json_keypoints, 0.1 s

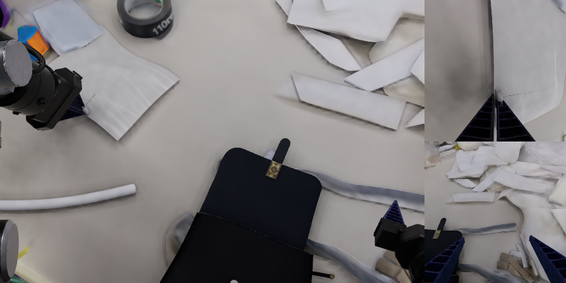R 432 -212 222, 78 14 -61, 17 -99 -2, 103. L 411 416 24, 33 -7 -94, 92 -21 34, 6. Camera 149 -8 879, 34 17 -92, 45 -89 0
{"right": {"points": [337.6, -228.6, 295.2, 421.4, -150.8, 223.5, 441.8, -272.5, 221.5]}, "left": {"points": [371.6, 425.1, 136.9, 422.8, 413.7, 28.2, 399.0, 419.0, 19.5]}}

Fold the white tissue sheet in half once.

{"left": {"points": [348.2, 426.9, 155.0, 397.2, 416.1, 45.5, 378.8, 420.2, 38.7]}}
